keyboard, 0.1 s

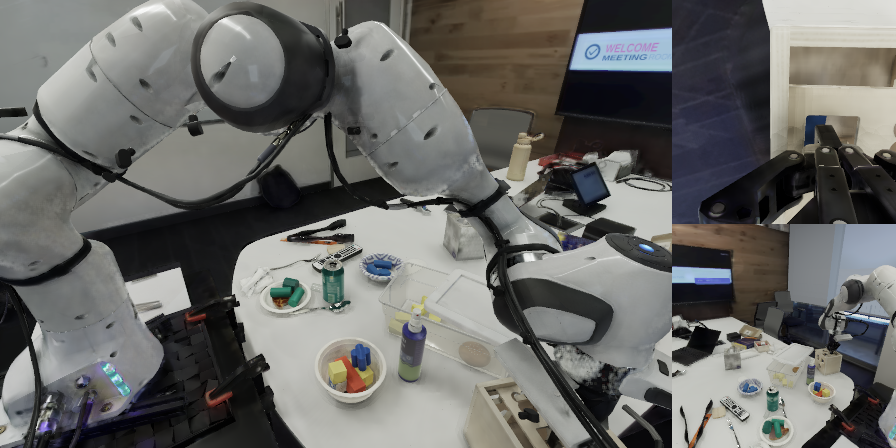R 328 528 291, 2 100 0, -20 1 98, 1. Camera 652, -1 46 89, 100 2 0

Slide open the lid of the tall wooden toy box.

> d5 w1 x1
